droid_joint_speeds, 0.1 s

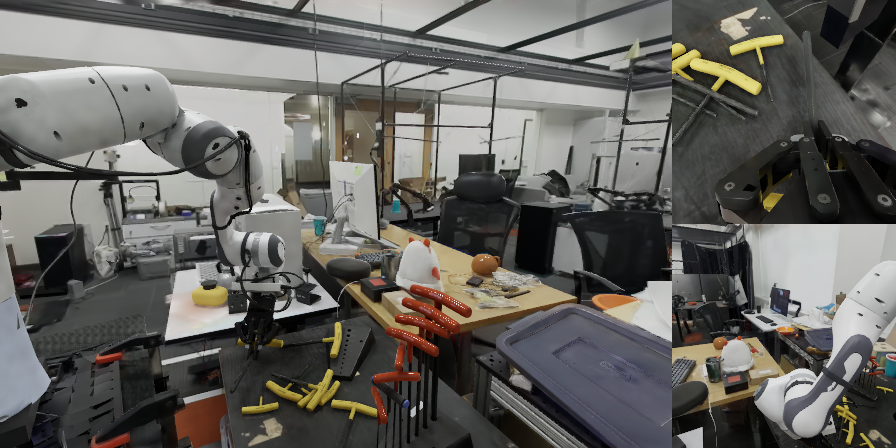R joints 16 74 17 -79 -33 105 1, 430 194 37, -45 -51 -73, -74 67 -1, 10. Camera 168 -569 551, 56 80 -20, 82 -58 -1

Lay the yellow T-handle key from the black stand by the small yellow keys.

[0.04, 0.12, -0.01, 0.14, 0.00, -0.05, -0.01, 1.00]
